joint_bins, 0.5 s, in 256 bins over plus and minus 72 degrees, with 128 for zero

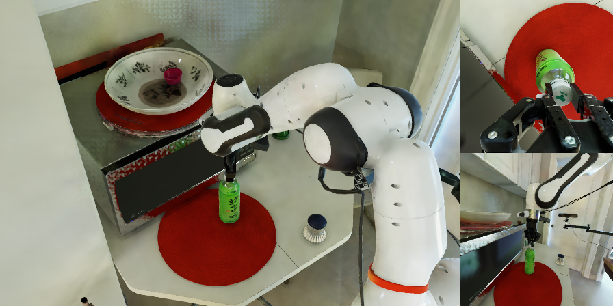R joints -8 29 8 -107 -7 137 -60, 640 -11 205, 0 -1 -100, -88 47 0, 30. Camera -172 501 1237, 60 -38 -70, -53 -85 0

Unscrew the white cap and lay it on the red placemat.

111 130 147 128 115 126 34 1
